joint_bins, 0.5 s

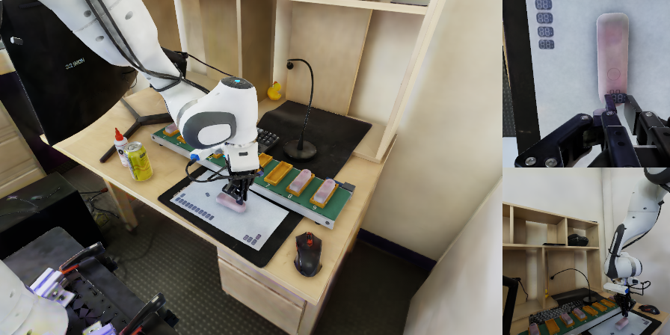R joints 15 27 -25 -129 23 151 60, 521 -116 52, -1 0 -100, 100 1 -1, 16. Camera 86 -468 632, 62 45 -64, 58 -81 -1

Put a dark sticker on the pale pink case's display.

128 128 128 128 128 128 128 0
